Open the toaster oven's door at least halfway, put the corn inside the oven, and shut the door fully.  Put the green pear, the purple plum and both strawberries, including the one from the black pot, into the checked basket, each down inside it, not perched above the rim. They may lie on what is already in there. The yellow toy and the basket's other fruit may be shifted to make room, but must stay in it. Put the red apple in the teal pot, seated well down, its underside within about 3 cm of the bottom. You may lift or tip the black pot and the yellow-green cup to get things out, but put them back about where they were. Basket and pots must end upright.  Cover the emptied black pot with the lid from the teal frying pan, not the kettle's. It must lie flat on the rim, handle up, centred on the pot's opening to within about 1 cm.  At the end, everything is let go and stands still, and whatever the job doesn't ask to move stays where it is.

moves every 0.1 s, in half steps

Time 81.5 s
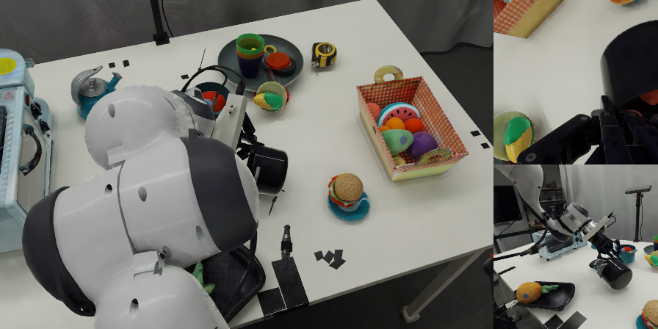C556 R507711406573564525480554419006e475596297

R489488507506482451494
R492484505507486453494
R494484504507492460494
R496486505507496464494
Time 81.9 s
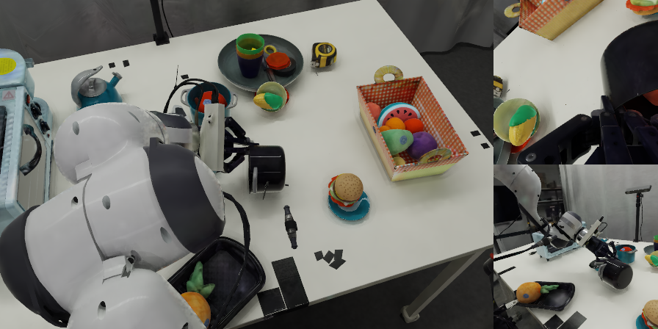C556 R505712407581548533500557418006e467601297

R498486506506498466494
R498488506506500466494
R498488506508500467494
R498490506508502467494
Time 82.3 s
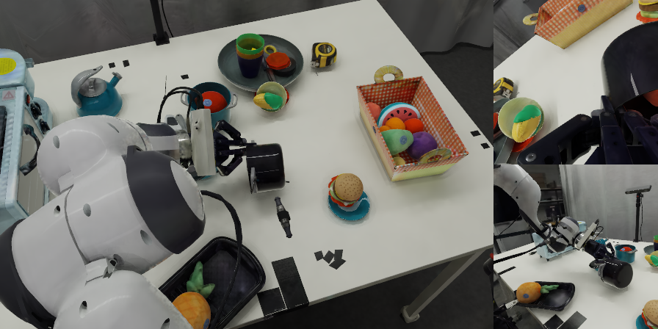C556 R504711407586536535510556418006e462606297

R499490504510502467494
R498490506510502467494
R499490504509502471494
R499488504509502476494
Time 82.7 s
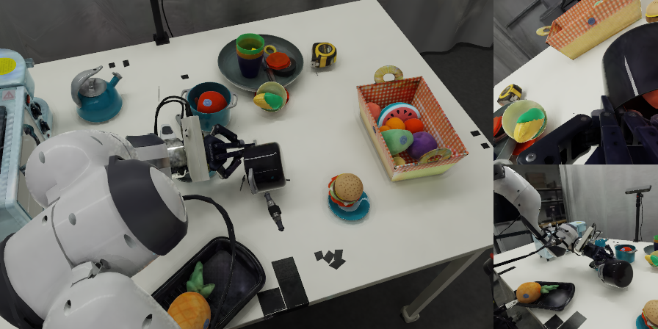C556 R503712407590524537518556419006e458611297

R499488504508504484494
R500488504509504488494
R500486504507504492494
R501486503507504494494
